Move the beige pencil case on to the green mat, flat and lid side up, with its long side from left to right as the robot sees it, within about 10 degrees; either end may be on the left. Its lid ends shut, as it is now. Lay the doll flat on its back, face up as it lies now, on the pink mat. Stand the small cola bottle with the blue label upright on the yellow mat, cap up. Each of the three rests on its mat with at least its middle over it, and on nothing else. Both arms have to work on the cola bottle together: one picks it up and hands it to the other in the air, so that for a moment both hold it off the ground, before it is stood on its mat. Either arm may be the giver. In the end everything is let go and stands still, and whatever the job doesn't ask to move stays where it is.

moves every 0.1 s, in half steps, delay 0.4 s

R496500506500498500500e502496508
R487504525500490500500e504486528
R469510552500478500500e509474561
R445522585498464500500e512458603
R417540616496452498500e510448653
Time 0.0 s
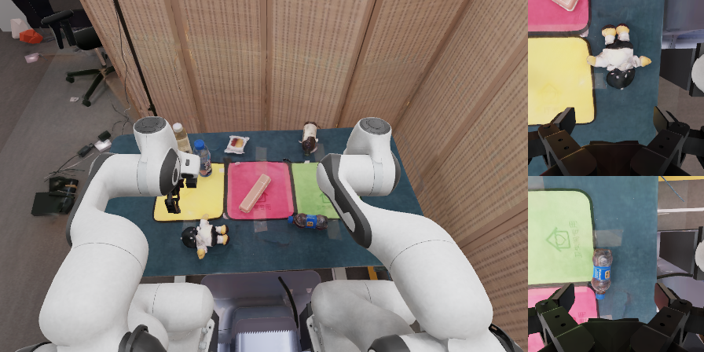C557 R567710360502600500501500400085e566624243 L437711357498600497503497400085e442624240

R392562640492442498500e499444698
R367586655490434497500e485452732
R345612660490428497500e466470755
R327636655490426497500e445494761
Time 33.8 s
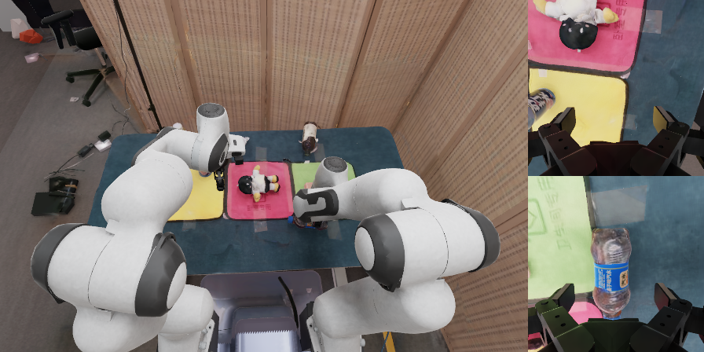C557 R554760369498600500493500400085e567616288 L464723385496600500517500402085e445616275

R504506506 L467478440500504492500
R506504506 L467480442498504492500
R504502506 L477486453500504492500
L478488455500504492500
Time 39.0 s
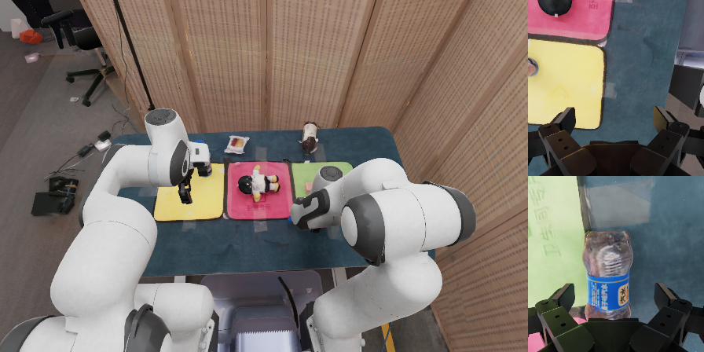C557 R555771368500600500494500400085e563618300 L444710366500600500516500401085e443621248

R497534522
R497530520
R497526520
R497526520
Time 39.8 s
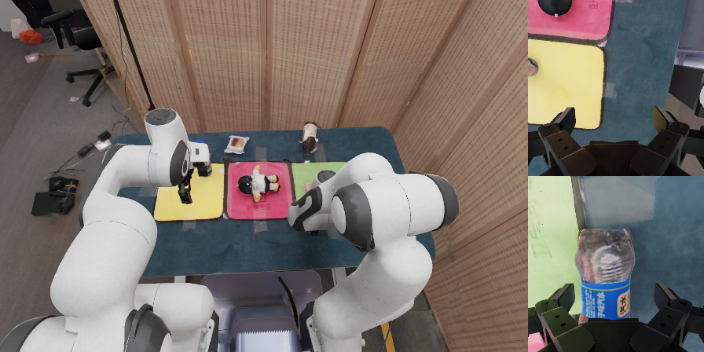C557 R554777368500600500494500400085e561620306 L444710366500600500516500401085e443621248

R506518498496502498460e493510522
R506518498496502498460
R506518498496502498460
R506518498
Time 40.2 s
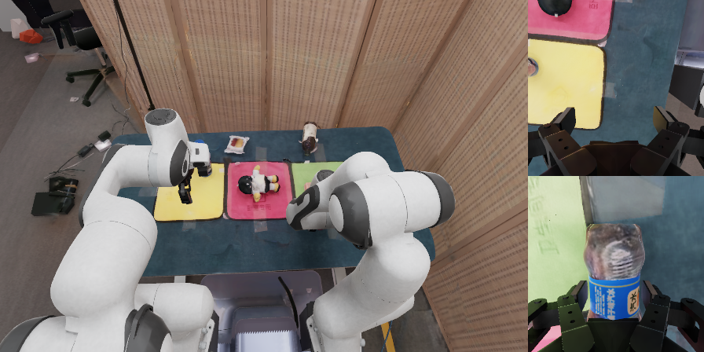C557 R553777371499600502494502400057e560621308 L444710366500600500516500401085e443621248

R506518498
R506518498
R506518498
R502490498
R500462498496502500490
R482438497498502508490
R466416496501504514490
R440412491505504524490 L500502500
R419414483506504532490 L500502500
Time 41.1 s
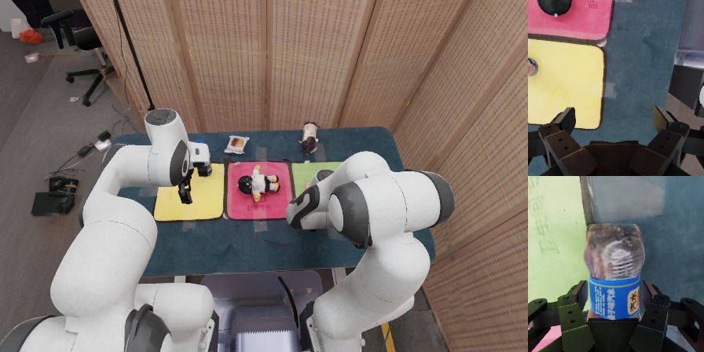C557 R553777371499600502494502400057e560621308 L444710365500600500516500401085e443621248

R405430477508502536490 L500504500
R399446470508502538490 L500504500
R400460468506502538490 L500506500
R402466469506502538490 L500506502
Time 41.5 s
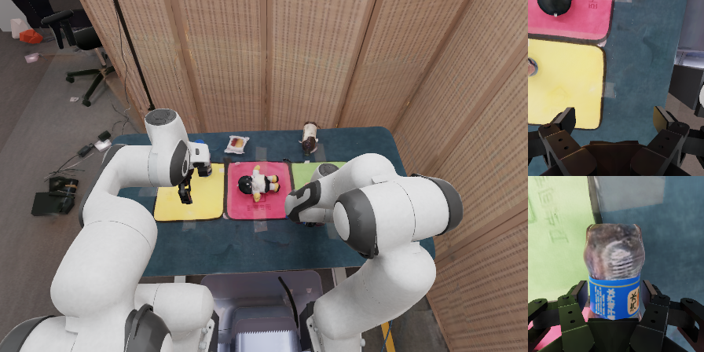C557 R550772373495600501491501400057e561619303 L444711365500600500516500401085e443621248

R403466475506502540490 L500508502
R401462482506502542490 L500508504
R398458490508502542490 L500508506
R398456494508502542490 L502508506
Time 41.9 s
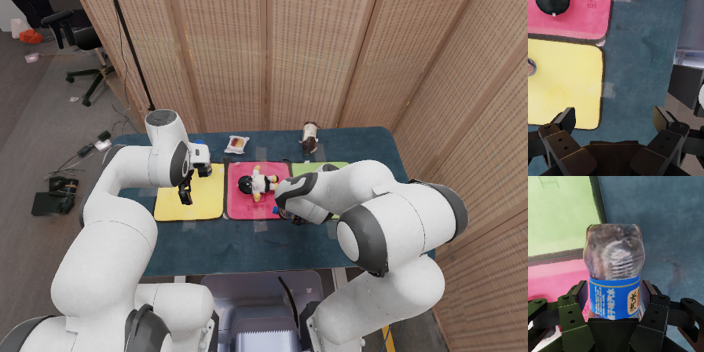C557 R534765372475597507488504401057e560618297 L444711365500600499516499401085e443621248

R398456496508502542490 L502510508
R398460496508502542490 L502510508
R398462496508502542490 L501510510
R398466496508502542490 L499512510
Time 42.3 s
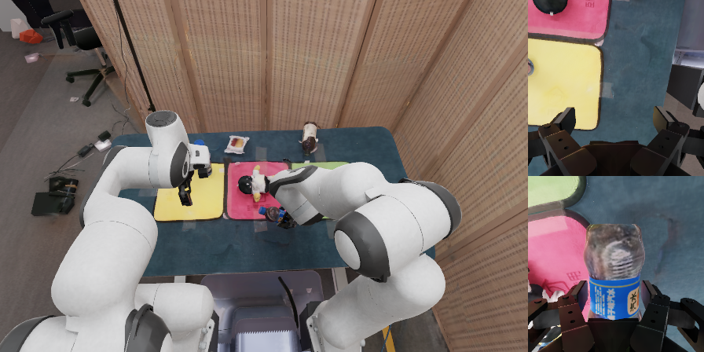C557 R520763369458590510486504401057e558618296 L444712364500600499516499401085e443621248

R398470498508502542490 L499512510
R398474498508502540490 L499512510
R398476498508502540490 L501512510
R396478498506502538490 L501510512
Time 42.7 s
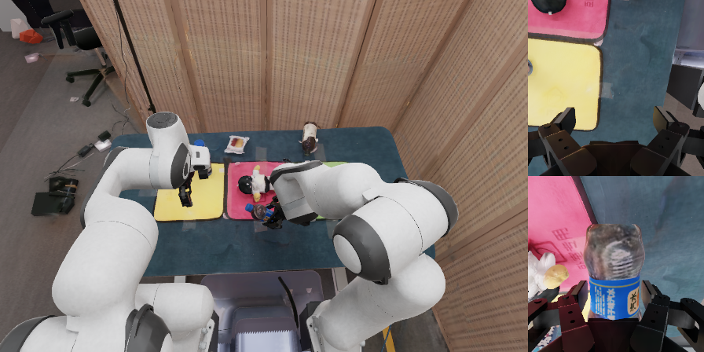C557 R505759368441579515483505402057e557618296 L444713364500600498516499401085e443621248

R396478500506502538490 L501510512
R396476500506502540490 L501510512
R396476500508502540490 L501512512
R398476500508504540490 L501512512
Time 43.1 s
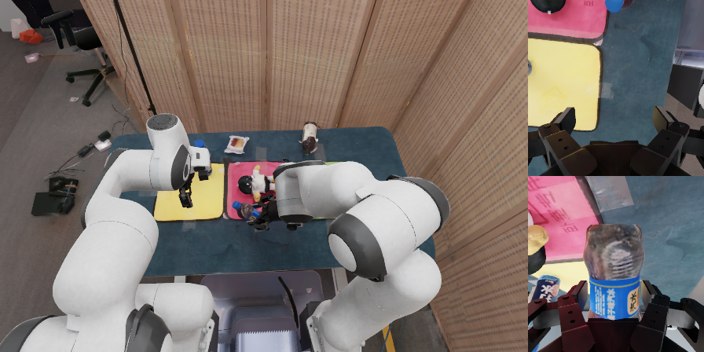C557 R493756367428566519480506402057e555618297 L444714364500600499516499401085e443621248

R398474500508504540490 L501512512
R398474498508502540490 L501510512
R398472500508502540490 L501510512
R398472500508502540490 L501510514
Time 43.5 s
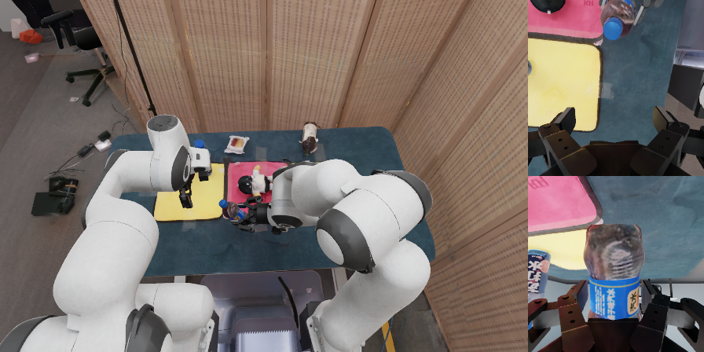C557 R476753367416549523476505403057e550620302 L444715364500600499516499401085e443621248

R404472501508502538490 L501510514
R412474501508502536490 L501510514
R426476502506502530490 L501510514
R450478503505500522490 L501510514
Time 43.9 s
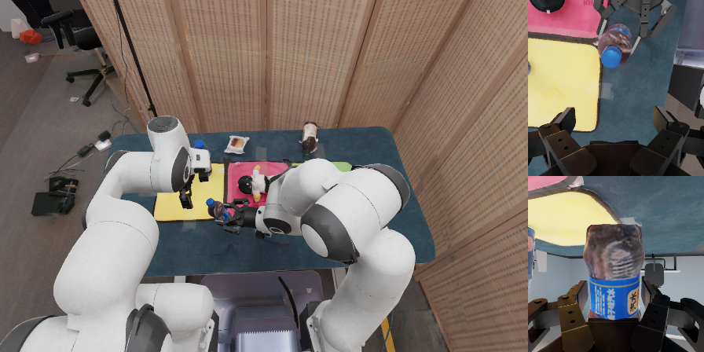C557 R462751366409531527473503404057e543624307 L444715364500600499516499401085e443621248

R458476504505500520490 L501508514
R464472504505500518490 L501508514
R464470502505500518490 L501508512
R466470498505500518490 L502506508
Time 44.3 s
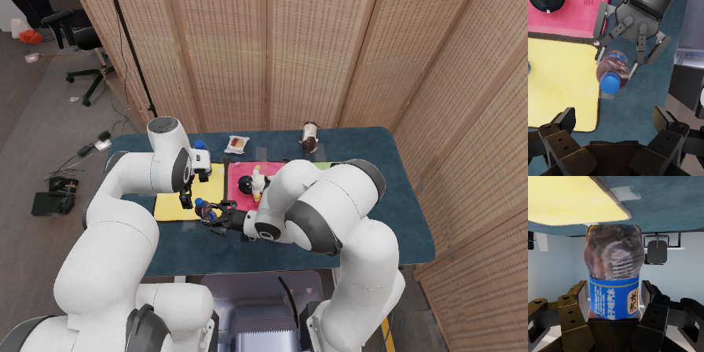C557 R450750365406516529471502404057e537629312 L444716364500600499516499401085e443621248

R468472498505500516490 L502502504
R470474498505500516490
R470474498505500516490 L502496502
R472474498505500516490 L502494502
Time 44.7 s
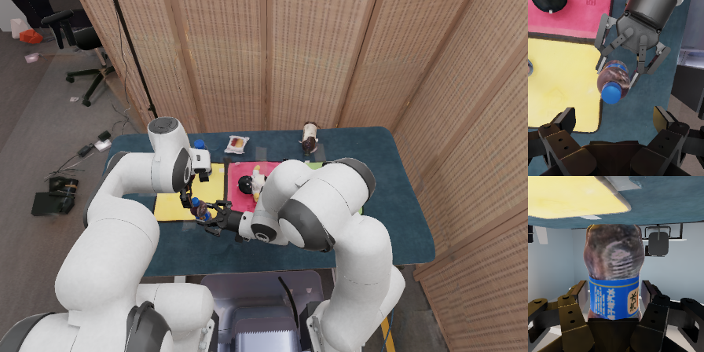C557 R446749366405510530470501405057e534631315 L444717365500600500516500401085e443620249

R476474499503500512490e499506510 L502494500
R482476499503500510490e504502508 L502494500
R488474501503500510490 L502494500
R496474508504500508490 L502496500
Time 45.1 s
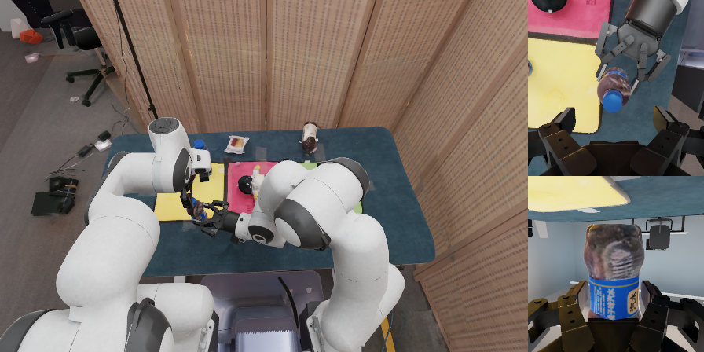C557 R443749366405506530470501405057e532633316 L444717365500600500516500401085e443620250

R500474508504500508490
R498474508504500508490
R498476504502500508490
R498482500
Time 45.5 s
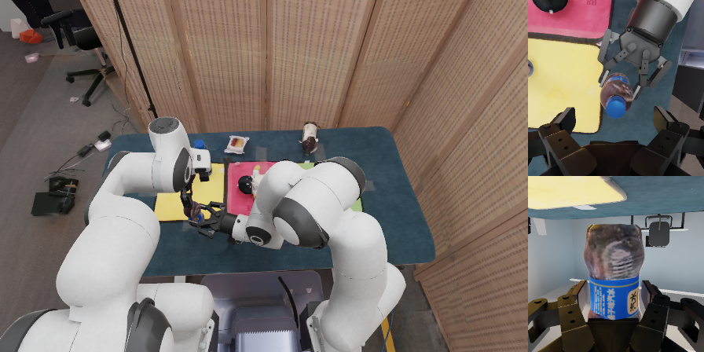C557 R441749365405504530470500405057e531634317 L444717366500600500516500401085e443620250

R500490498
R500494496
R502496496
R502496496
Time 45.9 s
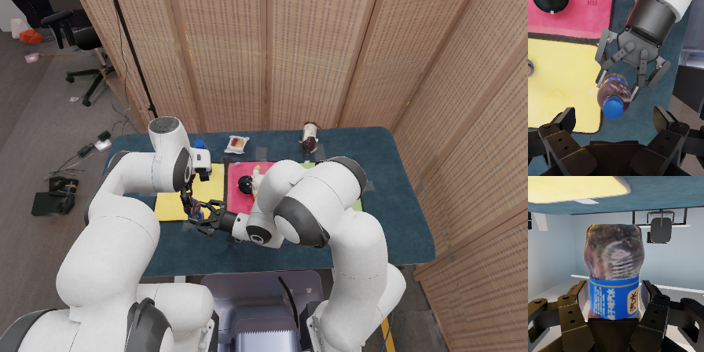C557 R440747366405501531469501405057e532634318 L444717366500600500516500401085e443620250

R502496496
R502496498
R502496498
R502498498
R502498498
R502498498
R502498498
R502498498
R502498498
R502498498
R502498498
R502496498
R502496498
R502496498 L492508500500500500475
L484518501500500500475
L480532503500500500477
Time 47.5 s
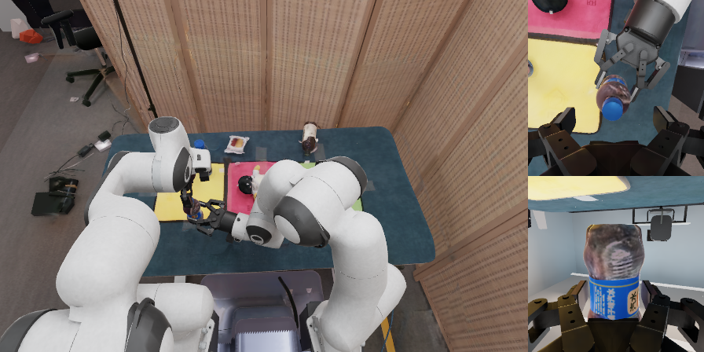C557 R440746366405500531469500405057e532634318 L444717365500600500516500401085e443620250

L476542503500500500491
L476544505
L478546507
L479544509
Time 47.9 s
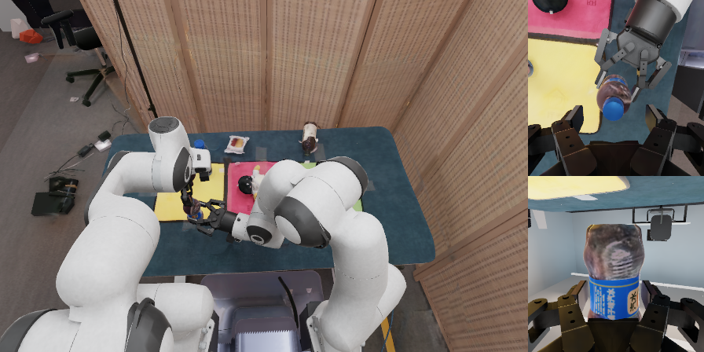C557 R440745366405500531469500405057e532633317 L444717365500600500516500401064e443620250

L481542509
L481536509
L481536509
L481536509
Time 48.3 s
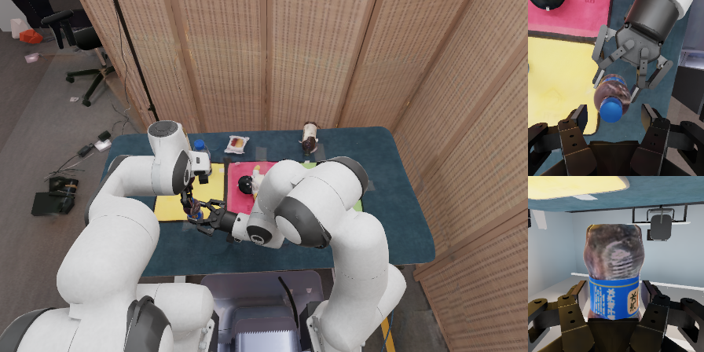C557 R440745366405500531469500405057e532633317 L443720365501600499517499401060e443620250

L483534509
L483534509
L483532509
L483528509
